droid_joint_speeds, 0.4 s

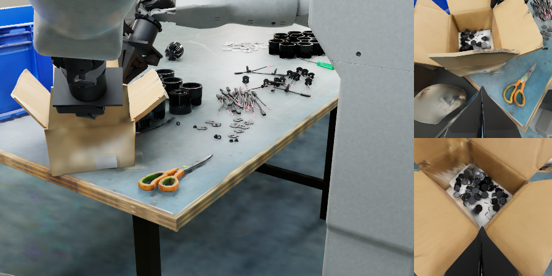R joints -32 -23 45 82 7 -28 67, 583 43 115, -2 65 -76, 100 2 0, 0. L joints -6 80 -31 -120 51 20 8, 426 279 145, 47 -50 -72, -75 -66 -3, 0. Camera -167 820 426, 52 -76 -39, -83 -56 0

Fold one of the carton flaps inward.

[0.00, 0.00, 0.00, -0.01, 0.00, 0.00, 0.00, 1.00, 0.04, -0.06, 0.03, 0.05, 0.09, 0.05, 0.02, 1.00]
